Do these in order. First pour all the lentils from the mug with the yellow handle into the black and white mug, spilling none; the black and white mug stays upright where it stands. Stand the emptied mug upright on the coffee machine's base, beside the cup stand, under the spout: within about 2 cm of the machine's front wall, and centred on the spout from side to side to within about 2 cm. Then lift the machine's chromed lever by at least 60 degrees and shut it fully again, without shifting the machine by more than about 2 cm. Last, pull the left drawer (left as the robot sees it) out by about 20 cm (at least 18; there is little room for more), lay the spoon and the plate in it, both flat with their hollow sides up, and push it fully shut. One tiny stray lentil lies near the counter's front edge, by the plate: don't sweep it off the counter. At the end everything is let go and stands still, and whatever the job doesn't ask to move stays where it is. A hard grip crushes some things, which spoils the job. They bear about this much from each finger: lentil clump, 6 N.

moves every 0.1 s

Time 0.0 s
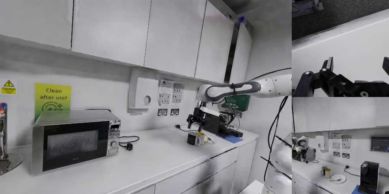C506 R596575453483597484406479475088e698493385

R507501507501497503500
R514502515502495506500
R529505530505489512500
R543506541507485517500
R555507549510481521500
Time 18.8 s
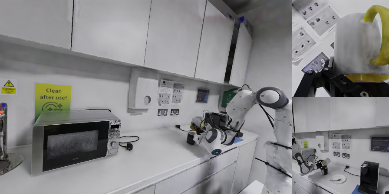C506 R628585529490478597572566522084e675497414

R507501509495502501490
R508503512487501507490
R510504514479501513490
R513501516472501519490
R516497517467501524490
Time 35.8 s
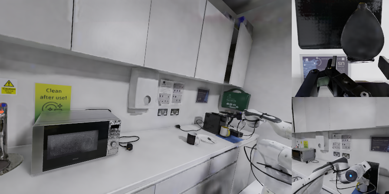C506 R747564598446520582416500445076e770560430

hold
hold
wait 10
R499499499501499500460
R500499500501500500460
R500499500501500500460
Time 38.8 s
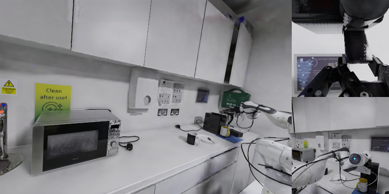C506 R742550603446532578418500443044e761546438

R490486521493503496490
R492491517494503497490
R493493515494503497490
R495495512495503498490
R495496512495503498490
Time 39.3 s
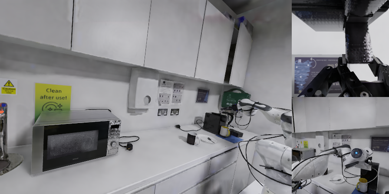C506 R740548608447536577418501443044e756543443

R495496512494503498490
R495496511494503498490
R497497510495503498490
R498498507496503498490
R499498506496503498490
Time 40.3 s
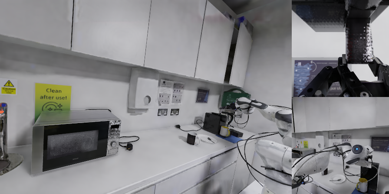C506 R738547611449541576417500444044e752541447

R502499500
R502499499
R502499499
R502499499
R502499499
R502499499
R502499499
R502499499
R502499499
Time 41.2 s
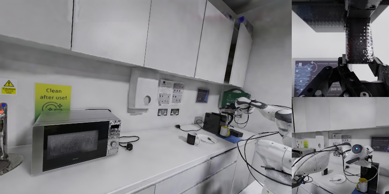C506 R738547611450542576417500445044e752540447

R502499499
R502499499
R507502491502500502490
R511504483504500503490
R516511475507500504490
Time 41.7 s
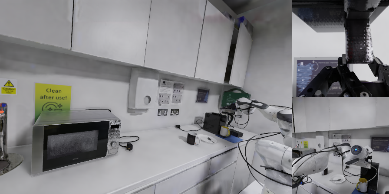C506 R738547610450540577416499446044e753540445

R520517469509499505490
R519525470510498505490
R518530472512497504490
R513529479511497503490
R509525486511497502490
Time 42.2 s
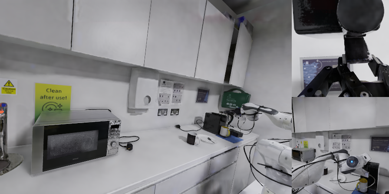C506 R745556600448530580415496447044e764547433

R506521491510497501490
R504518494510497501490
R503518496509497500490
R503520496509497499490
R501521497508498498490
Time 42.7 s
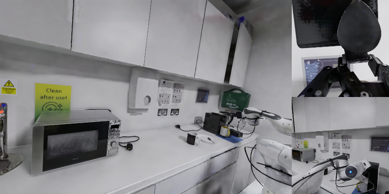C506 R746562598447523582416494447044e768555430

R500521497508498497490
R499516497507497496490
R498516497506497495490
R498519497504497495490
R497522497504497494490
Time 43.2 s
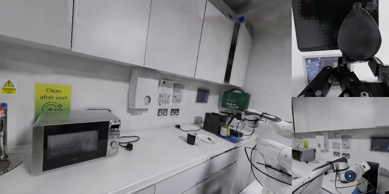C506 R746564597447519583415494447044e769558430

R497524497503497494490
R496527497503497494490
R495530497503497494490
R495532497503496494490
R495531497502496494490e502510499
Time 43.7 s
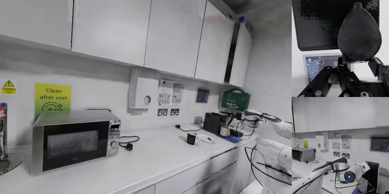C506 R746564597448518583415495448044e770559429

R495532497502496494490e502509500
R495532497501496494490
R495532497500496493490
R495532497500496493490
R495532497500496493490
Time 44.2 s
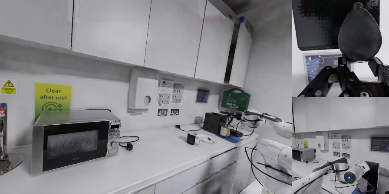C506 R746564597448516584415495448044e770559429

R495532497500496493490
R495532497500496493490
R496525498500496493528
R497519498500496493528
R497516499500496493528
R496507499501496494521
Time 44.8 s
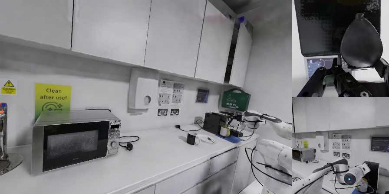C506 R748567597448518584415495448060e770560429

R498495492501496494512
R502488485502495494500
R502483473501495493500
R498479463500494492500
R475484454497492486460
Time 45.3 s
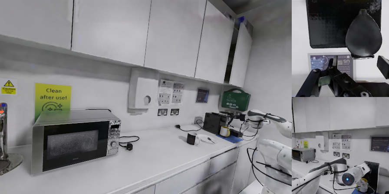C506 R753564591450519585414498449071e771556423

R452490450493490481461
R429498446490489476464
R417504445488489472474
R414508443487490470483
R416511441487491469493
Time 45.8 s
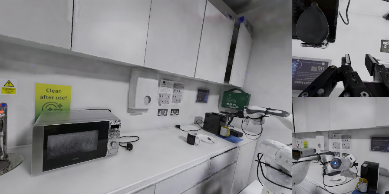C506 R730561574448537576421512440033e767537410

R420514440487491468500
R423516439487490468500
R426517439488490469500
R427517439488489470500
R429518439489488471500
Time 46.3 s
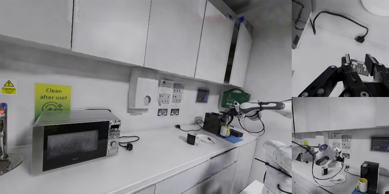C506 R701563552455562565434525430033e751513398

R430517439490488473500
R432515439491487474500
R433512439492487475500
R435509438494486477500
R436506438495486478500
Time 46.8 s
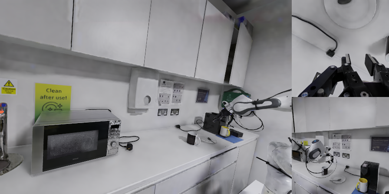C506 R674570530467580551451532419033e736502390

R437505436497485480500
R439503436498485481500
R440502434499486482500
R442501432500486483500e495502477
R444500431502486484500e497503476
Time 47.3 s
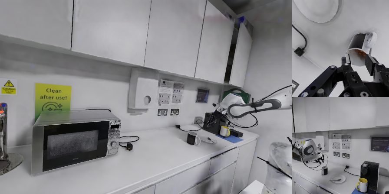C506 R649577507477588542470534411033e729500385

R447500430503487484500
R450501429505487485500
R451501429506488485500
R453502429508488486500
R452503428509488487500
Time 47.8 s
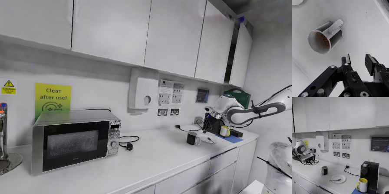C506 R628584482486590541486539409033e724499381

R453505429510488488500
R453507430511488488500
R452512433512488489500
R449515436512487490500
R447520439513486491500
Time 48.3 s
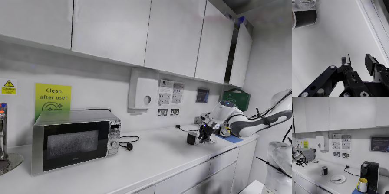C506 R610593455490587548501548412033e718497380

R444524442513485493500
R440527445513484495500
R437530447513484497500
R435535450514483498500
R433539453514482499500
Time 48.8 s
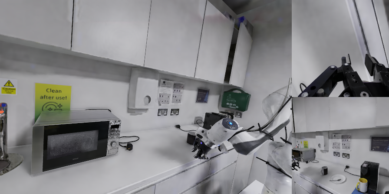C506 R593609434485580558517560421033e699493384

R432544457515482501500
R430547459515481503500
R429551463515481505500
R428554466516482506500
R432549472516484507500
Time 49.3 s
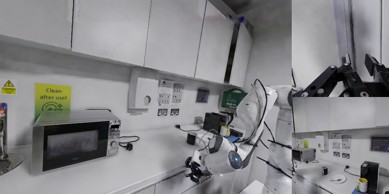C506 R578629422472571565529571435033e672496398

R436544475515485508500
R446528480513488508500
R454512486511491507500
R462494492509493507500
R467481495509494506500
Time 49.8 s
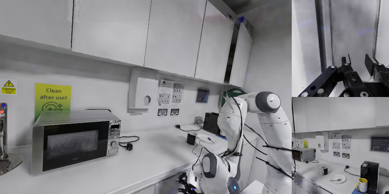C506 R567650416463565566533576444033e648509410

R471473497508495506500
R474471497508495506500e503497495
R475471497508495506500e504496495
R477472497508495506500
R481476497506496504500
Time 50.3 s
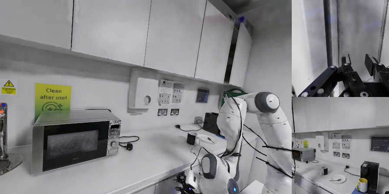C506 R563647415460561568532579447033e647510410

R488483499505497503500
R495489500503498501500
R499493501
R501496501
R502498501
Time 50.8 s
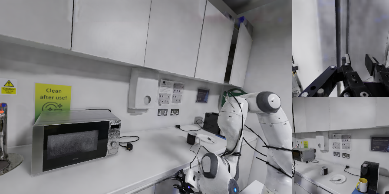C506 R560642415456558569530582451033e648509409

R503500500
R504501500
R504501500
R503501500
R502500500
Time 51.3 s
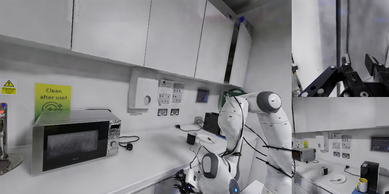C506 R560642415456558569531582452033e648509409

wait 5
R497506505
R494510511
R493510511
R490513512
R487515510
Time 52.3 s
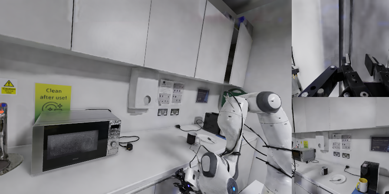C506 R561643418457557570531582452033e648509409

R487516508
R486518508
R487518507
R487518507
R488517506
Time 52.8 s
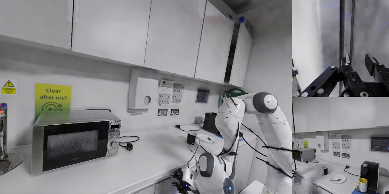C506 R559645421457557570531582453033e646511411

R488517506
R487517506
R488516506
R489515504
R490513503
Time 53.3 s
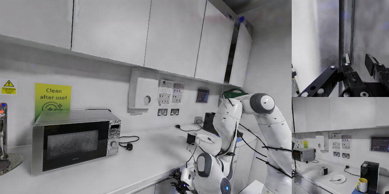C506 R558646422457557570531582453033e645512412

R491512502
R492511502
R492511502
R493511502
R495508501
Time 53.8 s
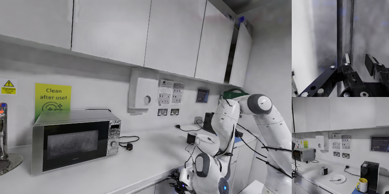C506 R556648423457557569532582452033e644513413

R497505500
R499501499
R500499499
R501497499
R501497499
R501497499
R501497499
R501497499
R501497499
R501497499
R501497499
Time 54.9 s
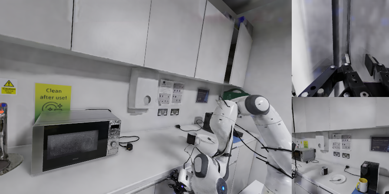C506 R555650423457558569531581451033e642515414

R502500499
R502502499
R504505497
R505508495499500499500
R509509490497500497500
R512511484494500496500
R520511472490500493500
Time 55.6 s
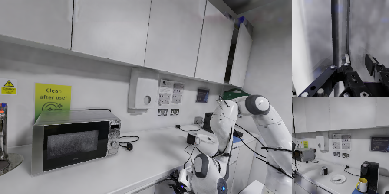C506 R555650422457559568531581450033e643514414

R528510459485500490500
R528510460487499490500
R531510455487498490500
R533510453488498490500
R532509456489498490500
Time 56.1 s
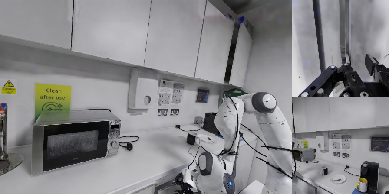C506 R562650411461570560535572440033e647510412

R534509453490498490500
R535508452491499491500
R534507453492499492500
R535506451493499493500
R535505452494498493500
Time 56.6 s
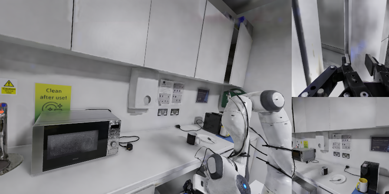C506 R571649396465576555539565435033e650507408

R533505455494498493500
R527505464495499494500
R524504469496499495500
R521504474496500495500
R519504477497500496500
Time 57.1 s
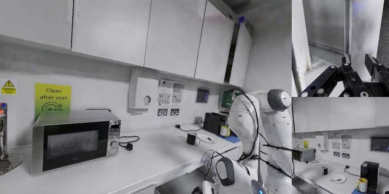C506 R578649385467579551542561433033e652505405

R518503479497500496500
R517503480497500496500
R516503482497500497500
R515503484497500497500
R514503485498500497500
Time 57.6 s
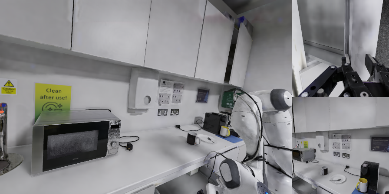C506 R581649381467580550543560432033e653505403

R514503485498501497500
R515503484498501497500
R514503486498501497500
R512503488498500497500
R511503491498500498500
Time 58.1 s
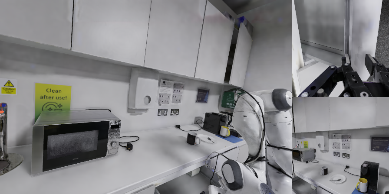C506 R582649379468581549543559432033e653504403

R510503492
R509503493
R509503493
R509503494
R508503495
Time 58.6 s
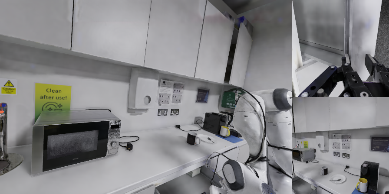C506 R583649378468582548544558431033e653504402

R507503497
R506503499
R505503500
R504503501
R503502501
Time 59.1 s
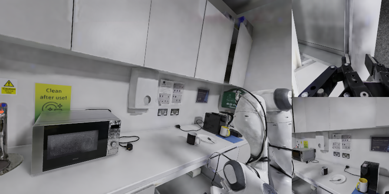C506 R584649377468582548544557431033e654504402

R503502501
R503502501
R500497502
R497492504
R497478507500501498500
R497464510500501499500
R501452528499507499540
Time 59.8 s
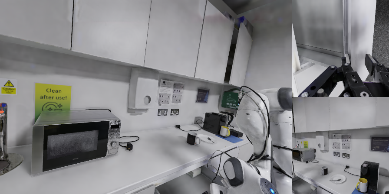C506 R586646376474585546542553426034e659501399

R505443548498512499540
R512444571498518499540
R517446585498522500540
R524450592499525502534
R528453593499526502525
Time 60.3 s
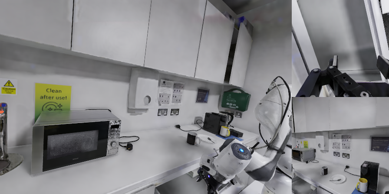C506 R593631399493590543519543412077e683494386

R532456590499526502516
R535460585498526502507
R539463581497527501500
R543465579497527500500
R546467577497527500500
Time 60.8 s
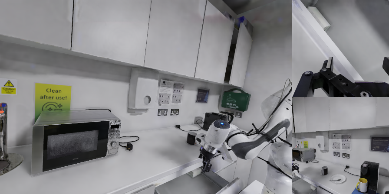C506 R606619431504592538480538410088e698494380

R548468578497527500500
R551470578496528501500
R553471578496528501500
R554472577495528502500e500501496
R555472576495528502500e494500500
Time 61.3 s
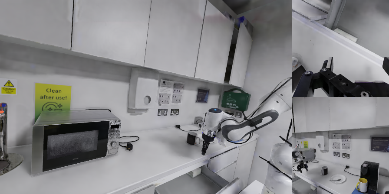C506 R622611456511595530447532421088e703494379

R555471575494528503500
R555472575494528503500
R557473574493528503500
R557475574491528503500
R558479575490527504500
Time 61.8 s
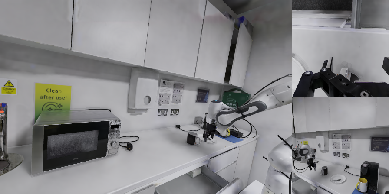C506 R644600485511597520415520451088e701494382

R558481576489527504500
R560484576487527505500
R561485576486528505500
R562486576485527505500
R564487577484527505500
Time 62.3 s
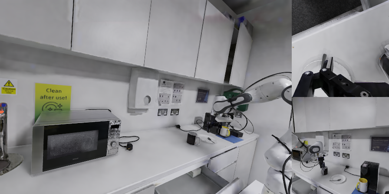C506 R666593510504600505401504487088e697492397

R558490569485523504500
R552492562485520503500
R538496546488513501500
R527498534490508500500
R516500521492503499500
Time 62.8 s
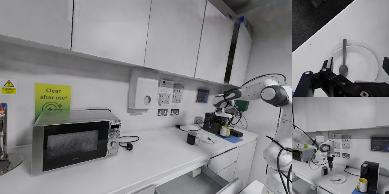C506 R680590527497600494401497511088e694494415

R511500512494500498500
R510499507495499498500
R511499504496499498500
R511499503496499498500
R511500502496499498500
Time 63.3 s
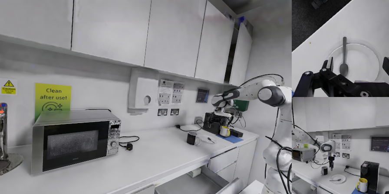C506 R680590529497600492401498512088e693495418

R510501503496499498500
R508501503497498498500
R506501503
R504501501
R502500500
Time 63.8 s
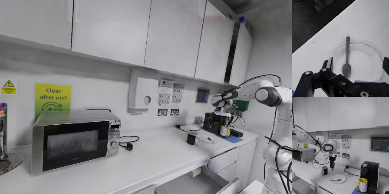C506 R682591530498599489401499511088e692496421

R501499499
R500499498
R500499498
R499499498
R499499498
R499499498
R499499498
R499499498
R499499498
R499499498
R499499498
R499500498
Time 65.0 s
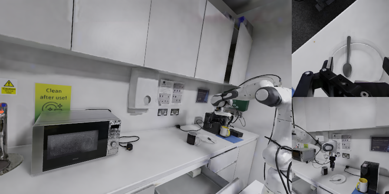C506 R683590530499599489401500510088e692496421

R500501498
R500501498
R500501498
hold
hold
hold
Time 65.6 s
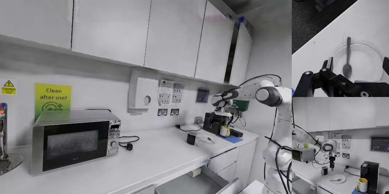C506 R683590529498599489401500510088e693495420

hold
hold
R500511499501501500460
R500521498501501500460
R500535496501501500460
R499544495501502500460
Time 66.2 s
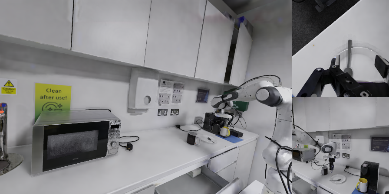C506 R683596528499599488401500510061e693495420

R499549495501502500464
R499551497501502500474
R498548499501502500483
R498543501501503501494
R497533503501503501500
